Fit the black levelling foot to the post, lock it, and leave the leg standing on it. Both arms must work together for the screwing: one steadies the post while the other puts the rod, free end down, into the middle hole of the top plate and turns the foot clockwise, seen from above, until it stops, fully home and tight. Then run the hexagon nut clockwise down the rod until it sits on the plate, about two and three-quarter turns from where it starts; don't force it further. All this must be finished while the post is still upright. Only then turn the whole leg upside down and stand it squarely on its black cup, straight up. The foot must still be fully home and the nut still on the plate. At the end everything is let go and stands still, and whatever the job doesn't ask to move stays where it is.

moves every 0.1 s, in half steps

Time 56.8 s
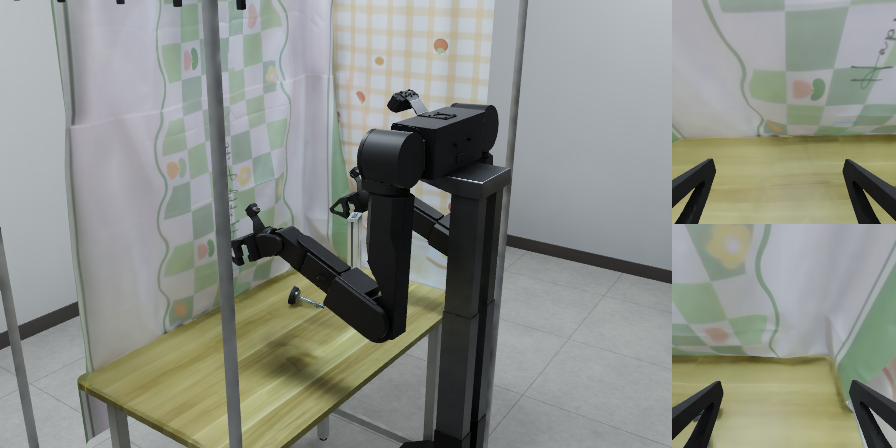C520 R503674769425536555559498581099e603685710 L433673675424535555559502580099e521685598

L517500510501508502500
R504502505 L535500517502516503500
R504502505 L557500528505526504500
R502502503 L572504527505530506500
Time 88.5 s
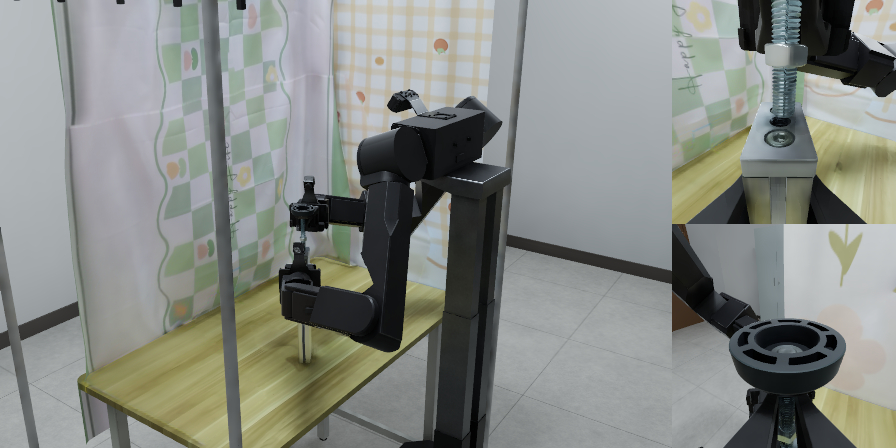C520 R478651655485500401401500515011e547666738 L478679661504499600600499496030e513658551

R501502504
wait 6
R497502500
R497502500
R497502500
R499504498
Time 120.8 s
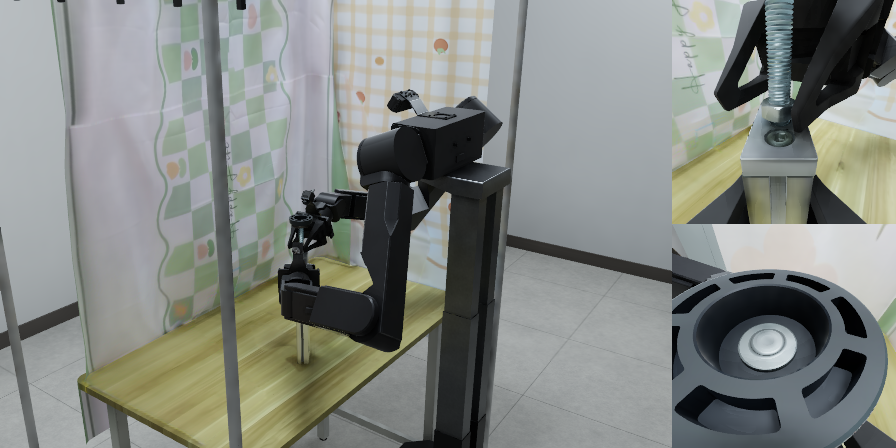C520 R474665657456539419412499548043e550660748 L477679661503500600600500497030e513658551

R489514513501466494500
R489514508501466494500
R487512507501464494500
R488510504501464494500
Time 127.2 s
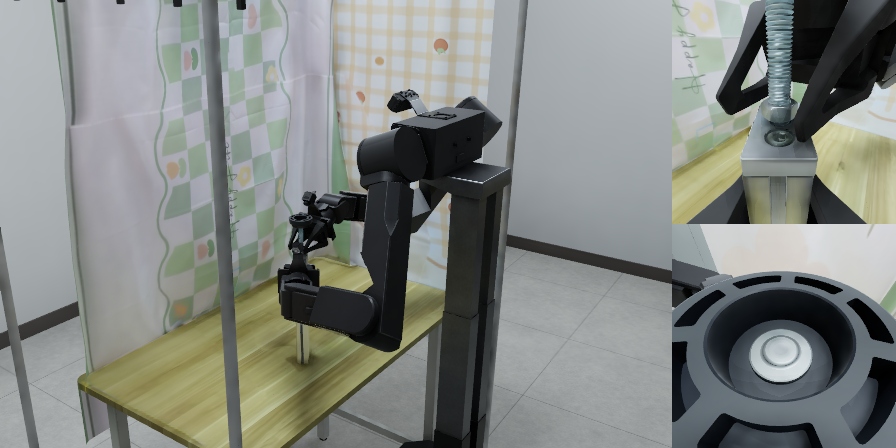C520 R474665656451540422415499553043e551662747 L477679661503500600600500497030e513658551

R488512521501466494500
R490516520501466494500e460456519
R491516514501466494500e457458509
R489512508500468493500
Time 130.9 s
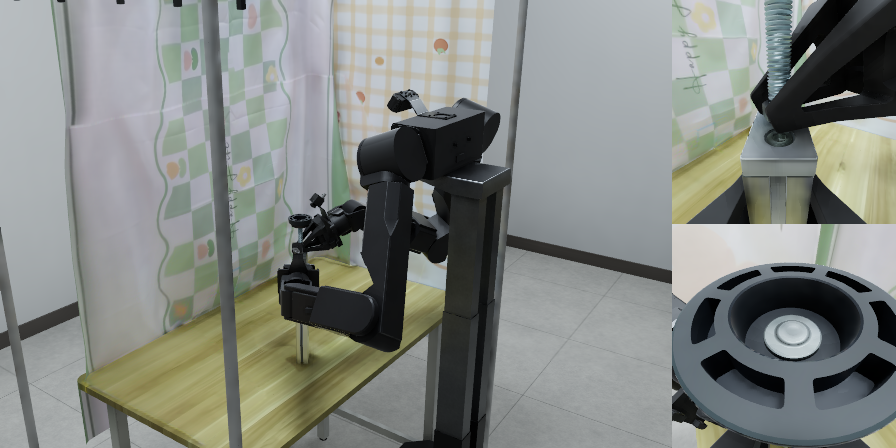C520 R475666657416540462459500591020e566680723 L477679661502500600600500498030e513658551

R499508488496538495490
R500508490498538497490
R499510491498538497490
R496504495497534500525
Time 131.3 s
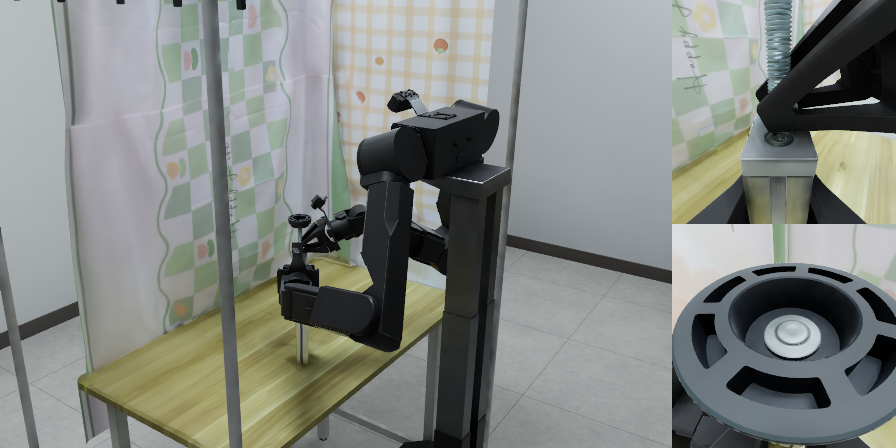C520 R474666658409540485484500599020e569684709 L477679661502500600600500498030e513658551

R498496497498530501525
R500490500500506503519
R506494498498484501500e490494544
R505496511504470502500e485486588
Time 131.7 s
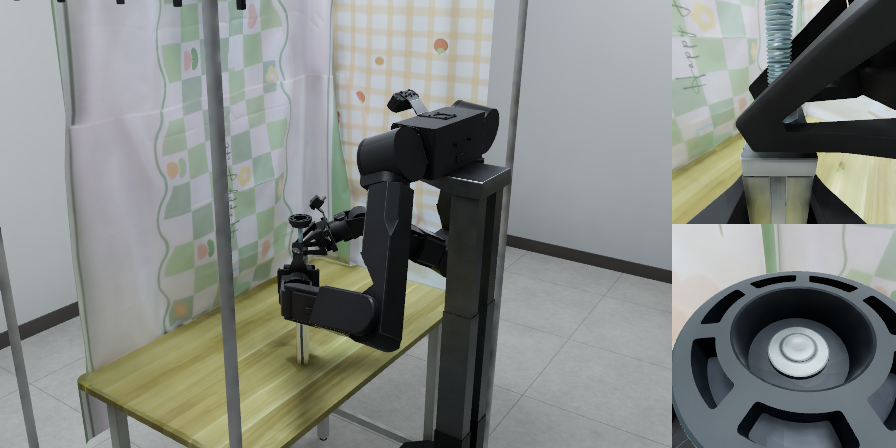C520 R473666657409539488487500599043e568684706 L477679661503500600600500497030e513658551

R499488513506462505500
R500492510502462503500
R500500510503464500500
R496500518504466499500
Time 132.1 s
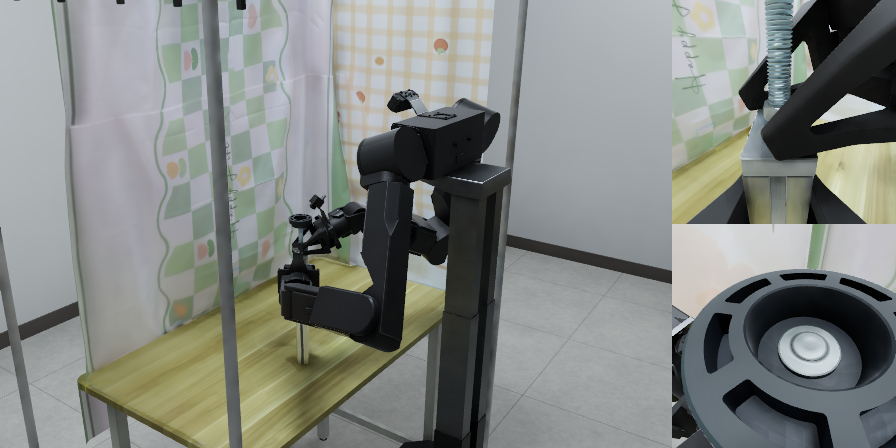C520 R474666656416539462458499591043e564679724 L477679661503500600600500497030e513658551

R494500519502466499500
R493504517502464499500
R491510519503466498500
R488514524505468496500
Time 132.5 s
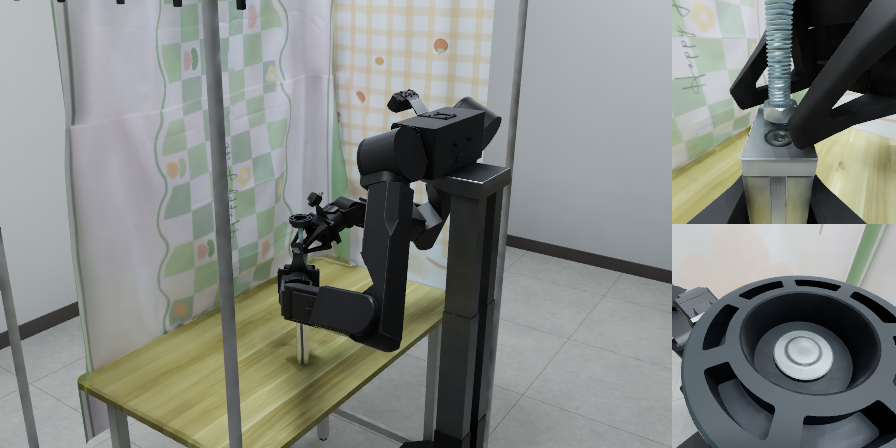C520 R475665655431539439434499575043e559672738 L477679661503500600600500497030e513658551

R488512521502466496500
R486512522502466496500
R485514523504468495500
R487514519504468495500
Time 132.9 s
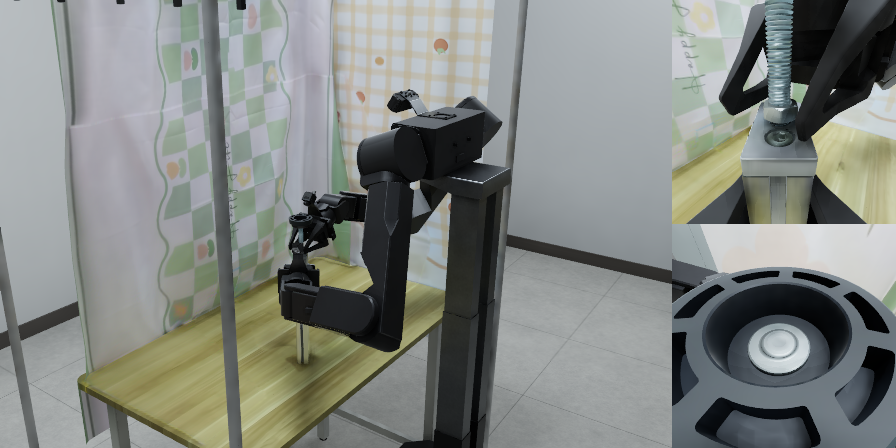C520 R474666656451540423416500554043e551662747 L477679661503500600600500497030e513658551

R487512517502466496500
R489514515502466496500
R489516513502466496500
R492512506501464494500
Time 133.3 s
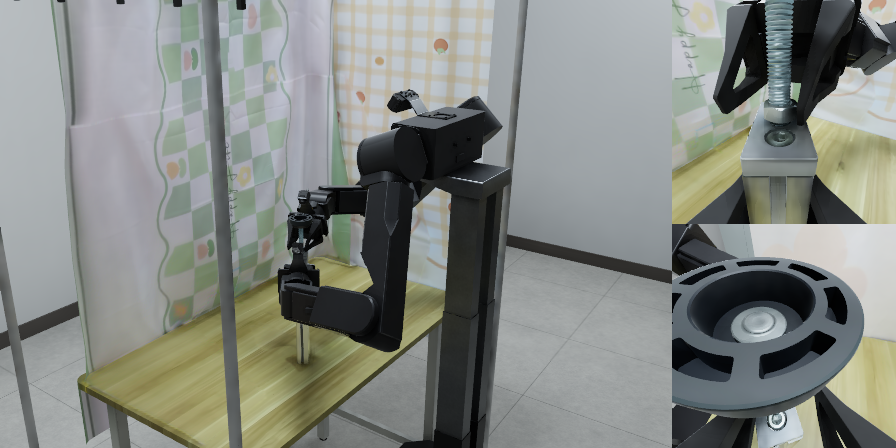C520 R474666658474539412404500528043e542652751 L477679661503500600600500497030e513658551

R489512505503464493500
R492510503501464494500
R496506501499466496500e444464477
R499504498500476497500
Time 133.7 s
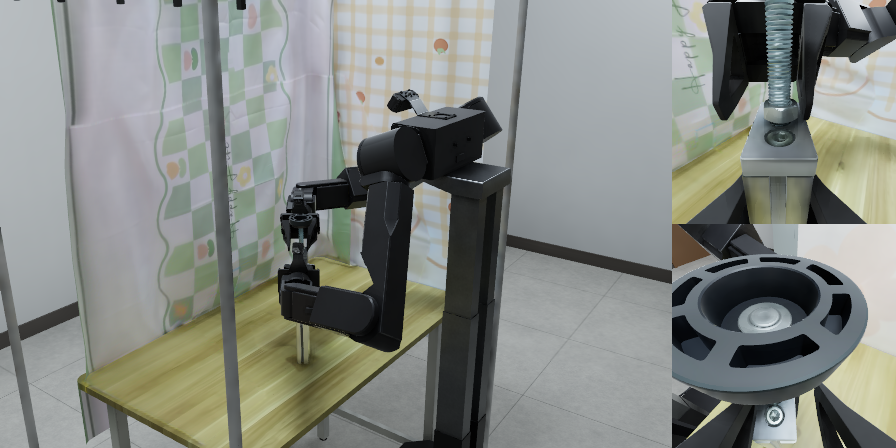C520 R475666658498539408400500503043e532644749 L477679661503500600600500497030e513658551

R502502496499486498500
R509500496500488500500
R510500493501488502500
R510496490500486503500
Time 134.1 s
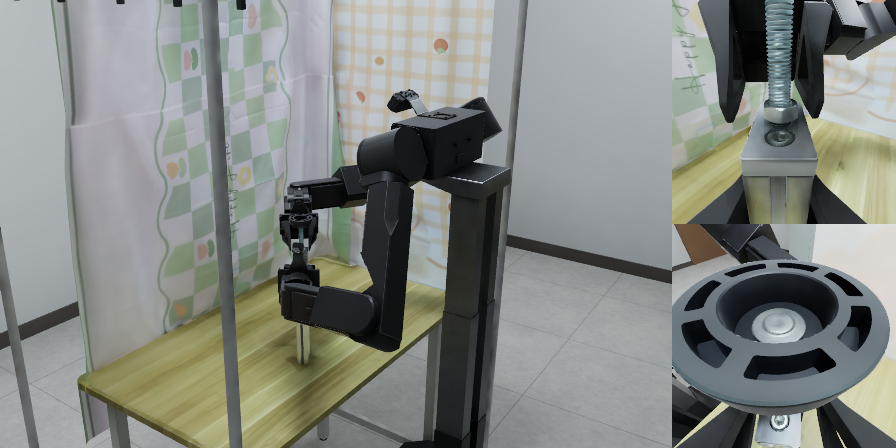C520 R477666657507539408400500493043e528642747 L477679661503500600600500497030e513658551

R507496493500490500500
hold
hold
hold
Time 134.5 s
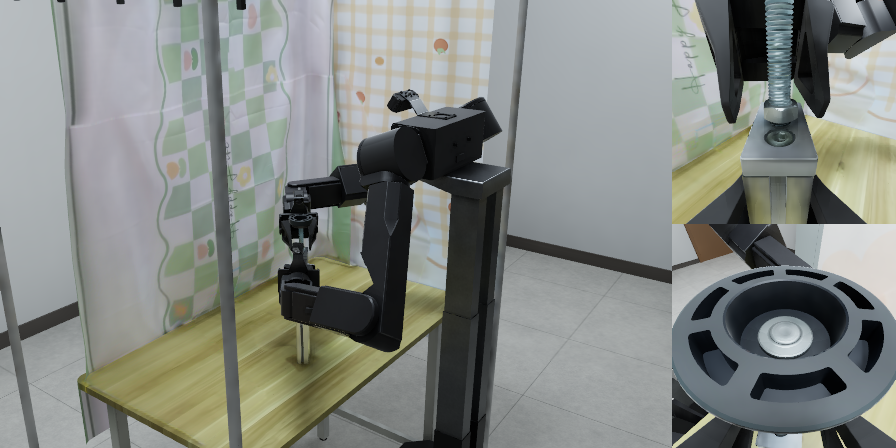C520 R477665656510539408401500489043e527641746 L477679661503500600600500497030e513658551

hold
hold
hold
hold
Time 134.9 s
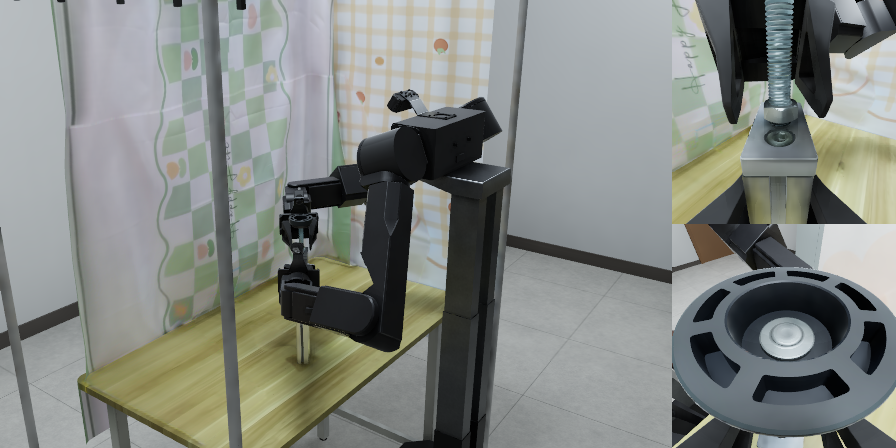C520 R477665656510538408401500489043e527641746 L477679661503500600600500497030e513658551

R511492492498508504469
R522486486496514505469
R534482485494522505481
R525486484491532501495
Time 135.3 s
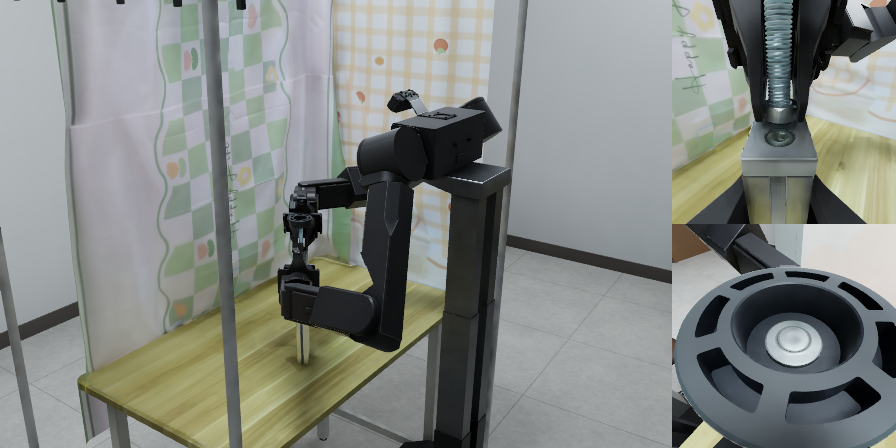C520 R477665656495541409400499505018e533645750 L477679661503500600600500497030e513658551

R524484485491534501495
R521484485491534501495
R520486483492534503505
R518486484492534503500
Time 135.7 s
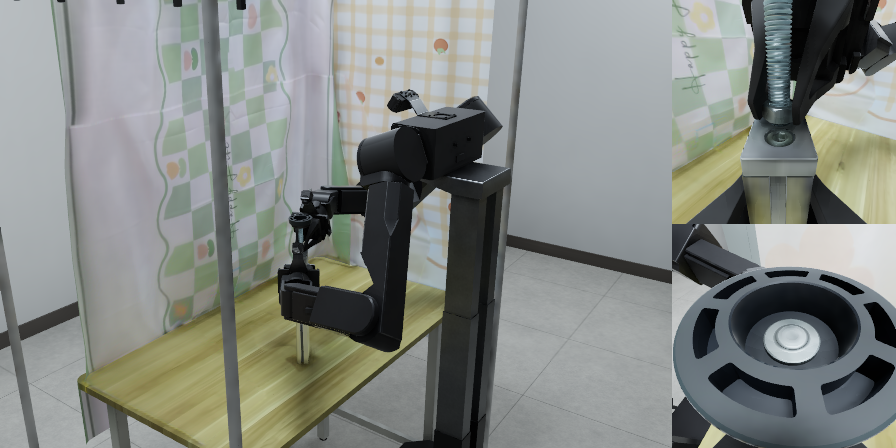C520 R476666656469540414406500534018e545655751 L477679661503500600600500497030e513658551

R518484484492536503500
R515486484492536503500
R514488485491536501500
R511490485493536500500
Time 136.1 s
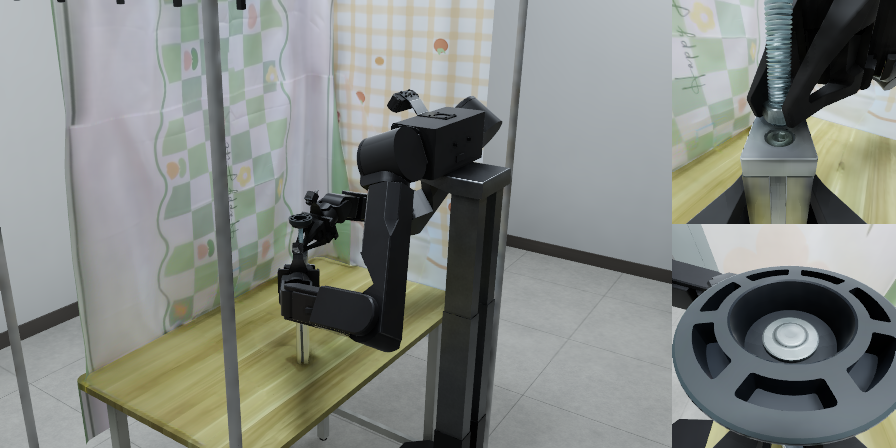C520 R476666656445540426420500560018e555665745 L477679661503500600600500497030e513658551

R509492486493536500500
R507492485493536500500
R505496486494538499500e542558422
R505496486494538499500e539554415
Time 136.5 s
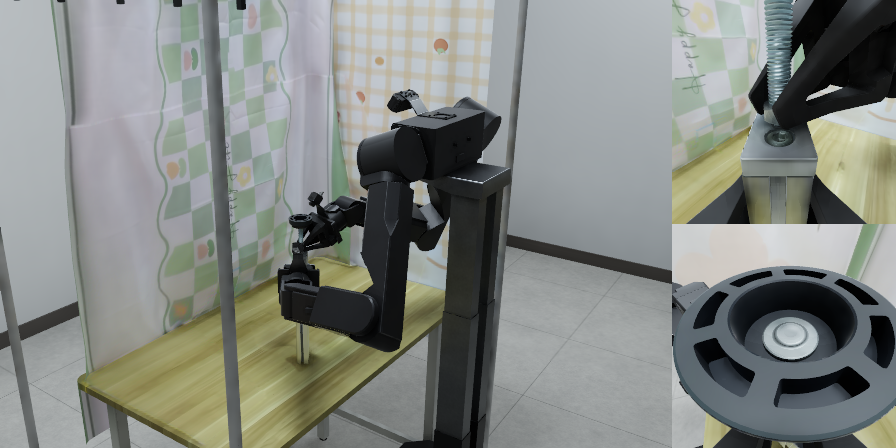C520 R475666657429540442437499578018e561674736 L477679661503500600600500497030e513658551

R503500488492538499500
R500502490494538499500
R499506491496540498500
R499510491498540497500
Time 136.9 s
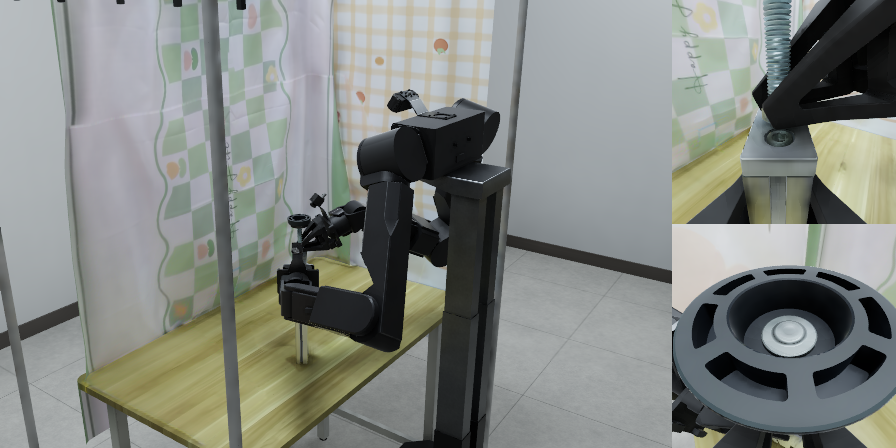C520 R474666657414539469466501594018e567682719 L476679661502500600600500498030e513658551

R498510494499540496500 L504498502
R496512495499540496500 L504500502
R497506500500536500527 L504498502
R498500504501530502527 L506498501
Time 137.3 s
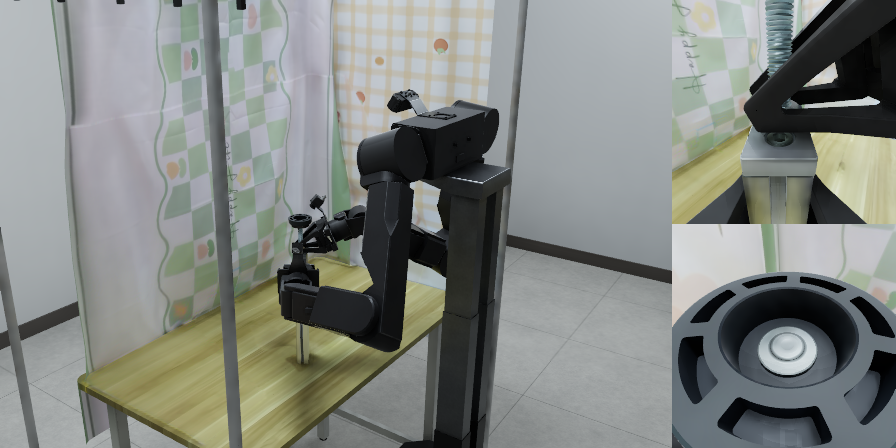C520 R473665658409539491490500600026e569685704 L477679661503500600600500497030e513658551

R502492506502506503518e494498502
R507492503502484503500e491494549
R504492512505472504500
R501490519504466505500
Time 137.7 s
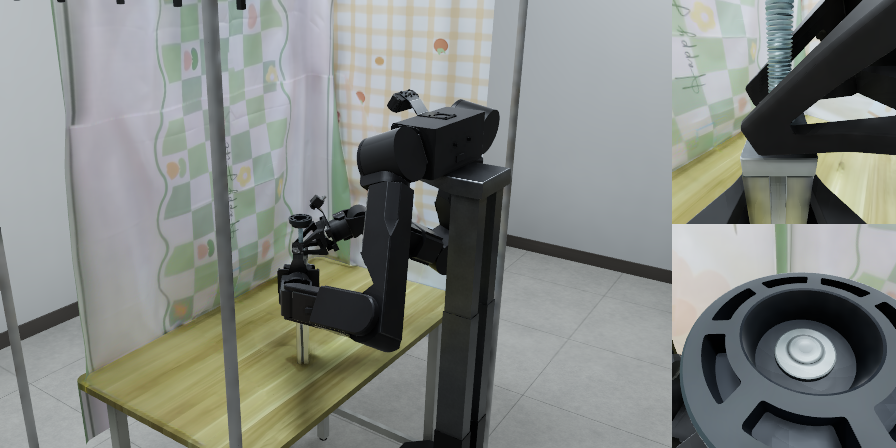C520 R474665656410539481479500598043e566683711 L477679661503500600600500497030e513658551

R500492517504464505500
R496498525506466501500
R492500526506468501500
R490500524504468502500
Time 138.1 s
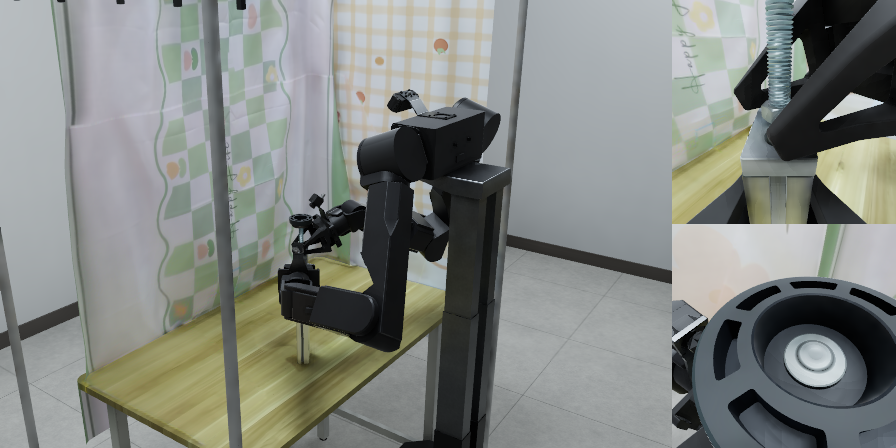C520 R475665655420539455451499587043e562678727 L477679661503500600600500497030e513658551

R492506523504468499500
R488512528506468498500
R486512528503468498500
R484512529503470498500
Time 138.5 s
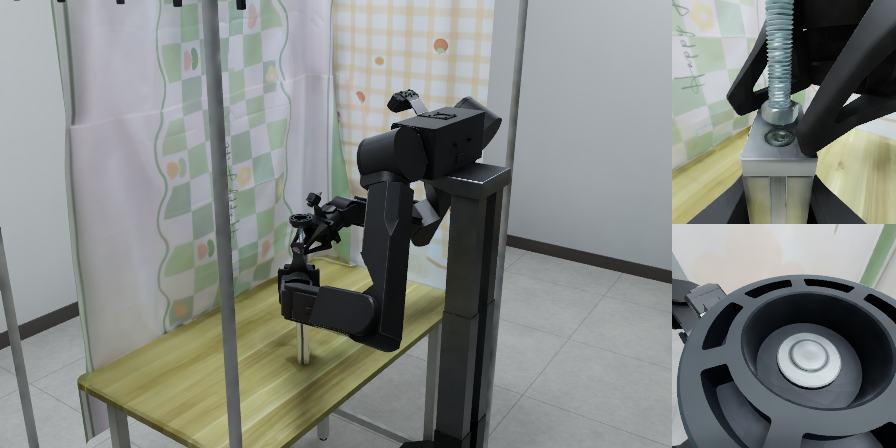C520 R475666655436539434428500569043e557669740 L477679661503500600600500497030e513658551

R484512526503468498500
R484512526503468498500
R483514527505468496500
R485516523505468496500
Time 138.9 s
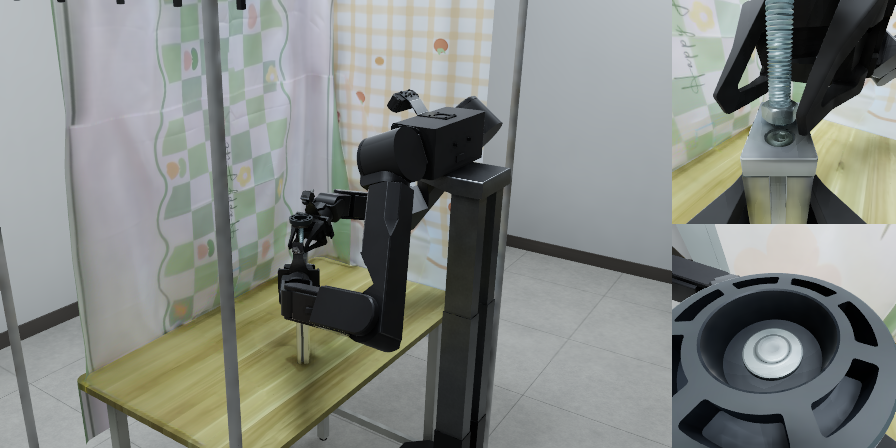C520 R474665656457539419412500547043e549660748 L477679661503500600600500497030e513658551

R487516519503468498500
R489516515502468496500
R488512511502466496500
R487512509502466496500
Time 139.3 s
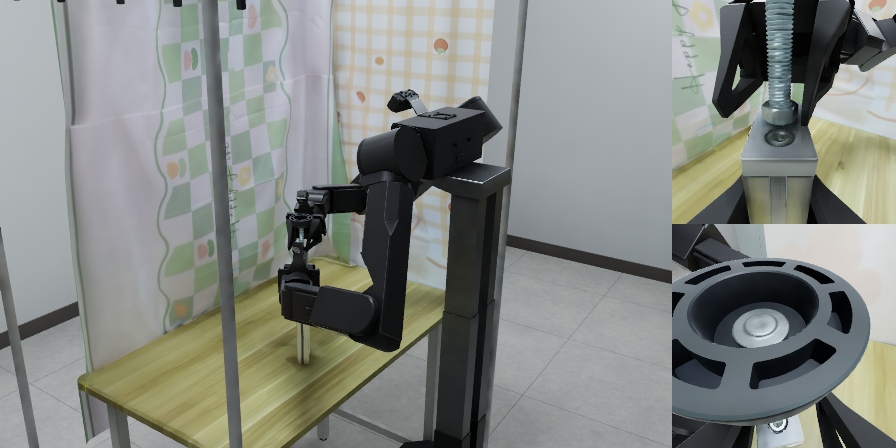C520 R475666657482539410402501520043e539650751 L477679661503500600600500497030e513658551

R490510507502466496500
R495508504500466497500
R498506501502476499500
R497504500503486500500
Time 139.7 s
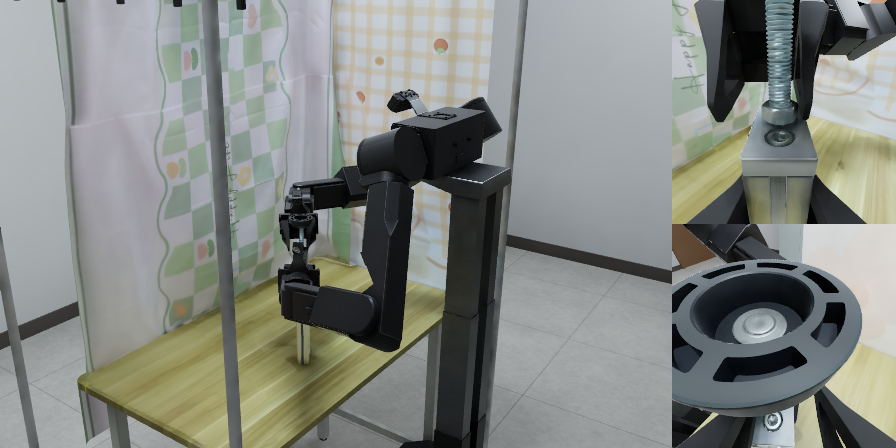C520 R475666657502538408400502498043e529642748 L477679661503500600600500497030e513658551

R506502498501488502500
R508502494501488502500e490498490
R510500493501488502500
R503498498500494503500
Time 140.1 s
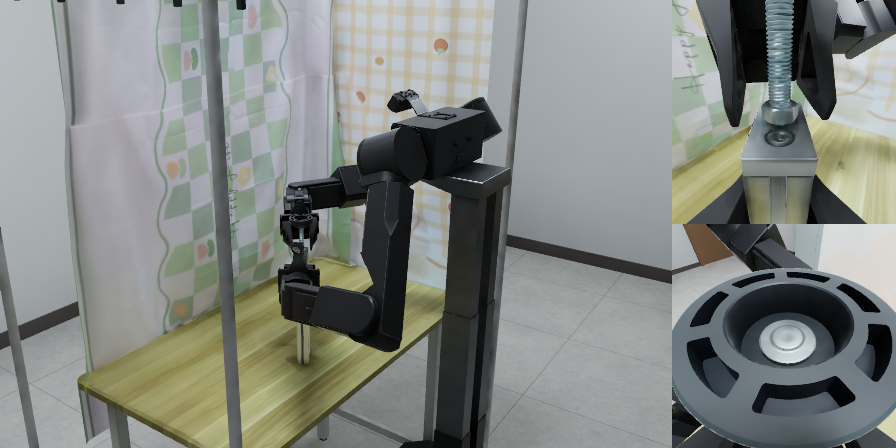C520 R478665656511538408401501489043e527641746 L477679661503500600600500497030e513658551

hold
R496502505
R498502504
R498502504
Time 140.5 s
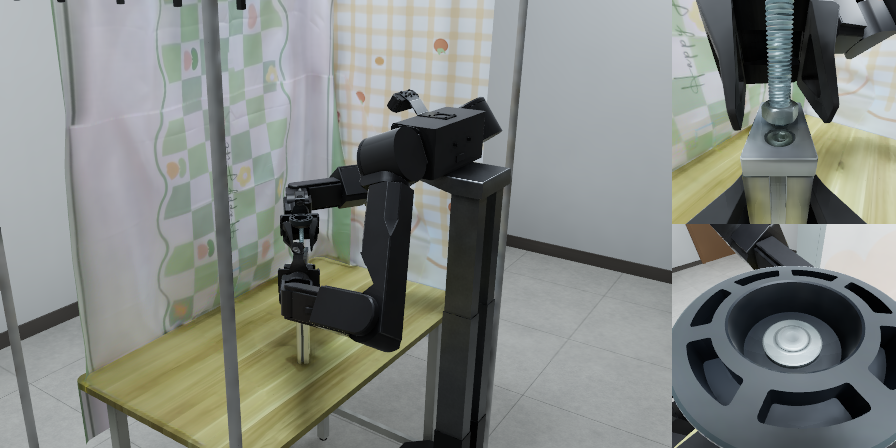C520 R478666655511538408401501488043e527641746 L477679661503500600600500497030e513658551

R498502504
hold
hold
hold
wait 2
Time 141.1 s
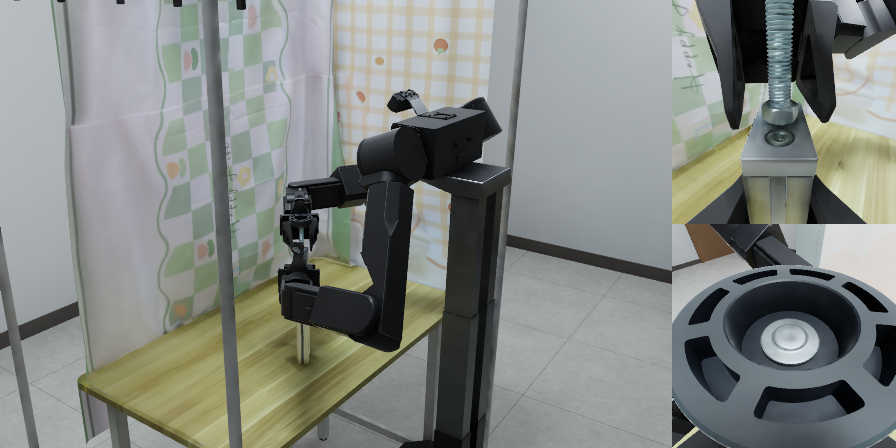C520 R478666656511539408401500489043e528642747 L477679661503500600600500497030e513658551

R511494492500506503469
R523486484498514504469
R534482485495522504482
R527482483491530501493
